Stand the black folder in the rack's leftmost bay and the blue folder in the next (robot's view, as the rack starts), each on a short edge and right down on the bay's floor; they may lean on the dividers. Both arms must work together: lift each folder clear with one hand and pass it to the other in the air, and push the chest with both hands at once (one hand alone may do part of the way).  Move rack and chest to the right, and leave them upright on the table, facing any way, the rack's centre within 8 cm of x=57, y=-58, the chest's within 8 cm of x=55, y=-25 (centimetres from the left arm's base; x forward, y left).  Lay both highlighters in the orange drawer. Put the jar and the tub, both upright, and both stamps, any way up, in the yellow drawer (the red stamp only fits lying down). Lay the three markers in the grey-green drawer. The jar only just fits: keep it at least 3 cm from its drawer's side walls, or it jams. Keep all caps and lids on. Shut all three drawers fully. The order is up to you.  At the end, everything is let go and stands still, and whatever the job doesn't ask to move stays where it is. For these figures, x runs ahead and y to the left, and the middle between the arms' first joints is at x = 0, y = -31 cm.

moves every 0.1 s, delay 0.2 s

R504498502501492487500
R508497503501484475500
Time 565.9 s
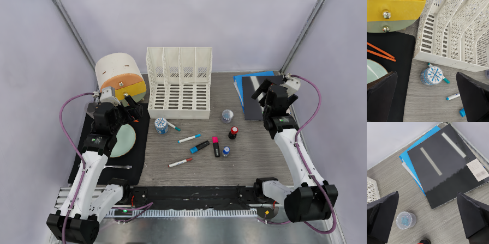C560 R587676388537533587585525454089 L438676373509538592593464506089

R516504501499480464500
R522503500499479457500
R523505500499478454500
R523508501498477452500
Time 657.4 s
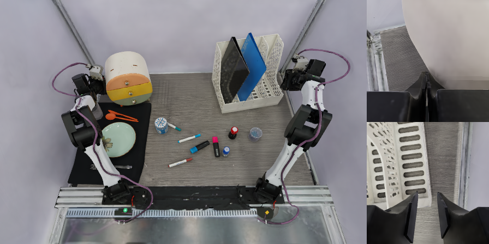C560 R624704424493565576600505505029 L390712441526537589596501472000

R428467456508493498495 L521512509499506497500
R429469459509494498493 L516513508499505497500
R432469461511496497495 L516513508499505497500
R430476464511497497494 L516513508499505497500
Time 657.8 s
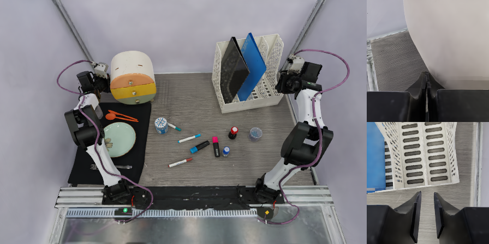C560 R606690410492559580600506506019 L395711442529537588595501468000

R428483466511498497500 L516513508499505497500
R426494470511498498495 L515512507499505497500
R427502473511499498500 L513509505499504498500
R427515478509500498500 L510505502499503498500
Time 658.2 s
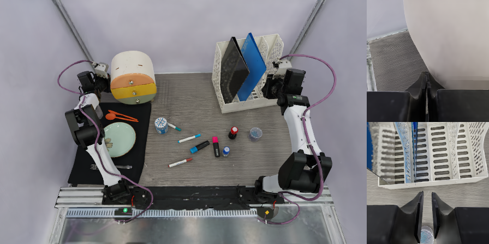C560 R583680399489549586599506509013 L396713443530537588595500467000

R428523482507501498500 L506501500
R428523482507502498500 L501498499
R430519481509502498500 L498498499
R429503481513503499500 L498498499
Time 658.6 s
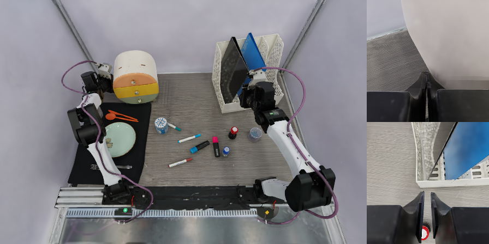C560 R556683392484543589599508514011 L399715444534537587593498464000

R428492483516503501500 L498498499
R428496483515503500500 L498498499
R430507481512503499500 L498498499
R432513480511503496495 L498498499
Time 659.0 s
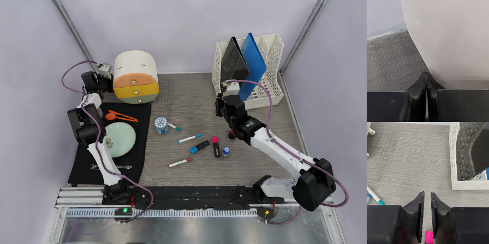C560 R529684385479533592598510519011 L399715444534537587593498464000

R432513478511502495495 L498498499
R431511478511501494500 L498498499
R430508477510500495500 L498498500
R443510480508499494496 L498499500
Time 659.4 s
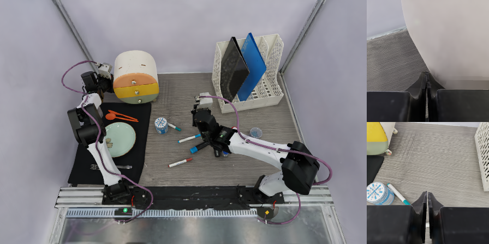C560 R504690378477527594597507522002 L400715444534537586593498464000

R457515481505498492500 L498499500
R480511488504499492500 L498499500
R494505493503500493500 L498499500
R500501496503500493500 L498499500
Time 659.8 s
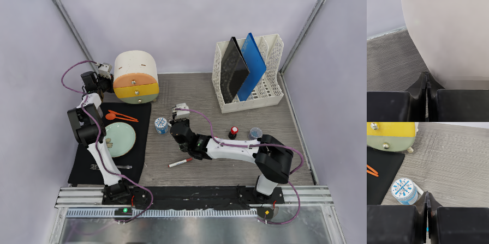C560 R484695372474523594597505525000 L400715444535537586593497464000

R501499496503499494500 L498499500
R501500495502499493500 L498499500
R501502495502498493500 L498499500
R501503495502498493500 L498499500
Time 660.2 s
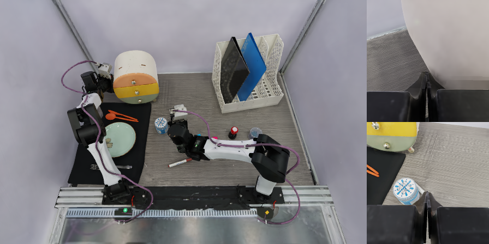C560 R483695372475522594597505524000 L400715444535537586593497464000

R501503496502498494500 L498499500
R502503497501499495500 L498499500
R502504499500500496500
R503504499
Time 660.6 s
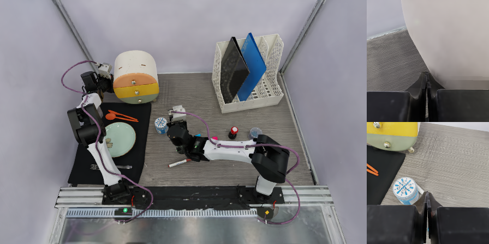C560 R483694371475521594597501526000 L400715444535537586593497464000

R502504499
R502504499
R501504499
R501504499 L506503502498506500500
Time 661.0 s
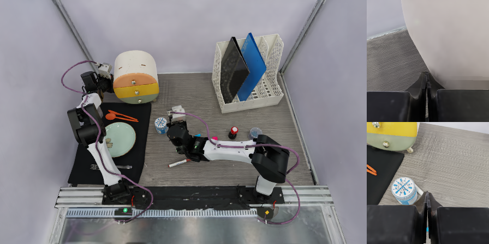C560 R483694371475521595597499526000 L400715444535537586593497464000

R501503499 L514508504497513499500
R501503499 L513504511499513500500
R500502500 L513504516501511501500
L516508510500509501500
